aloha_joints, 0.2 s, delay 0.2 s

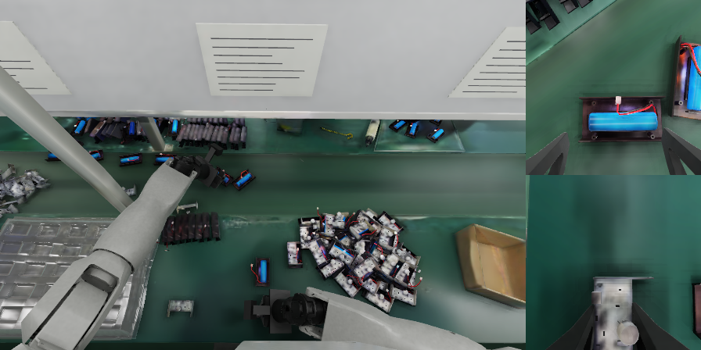R joints -5 -37 72 106 6 -40 25, 190 49 26, 0 49 -87, 100 -1 0, 29. L joints 20 28 -33 -63 12 33 27, 652 232 31, 43 -32 -84, -61 -80 0, 76. Torso joints -240. Base. Head 0 60. Camera 163 62 878, 49 -1 -87, 0 -100 1
[0.351, 0.492, -0.580, -1.105, 0.209, 0.581, 0.472, 0.85, -0.094, -0.650, 1.251, 1.851, 0.111, -0.694, 0.435, 0.32, -0.240, 0.000, 0.000, 0.000, 0.000, 1.052]

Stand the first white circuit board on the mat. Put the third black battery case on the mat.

[0.352, 0.491, -0.581, -1.105, 0.208, 0.579, 0.472, 0.85, -0.083, -0.641, 1.235, 1.834, 0.125, -0.681, 0.436, 0.00, -0.240, 0.000, 0.000, 0.000, 0.000, 1.053]
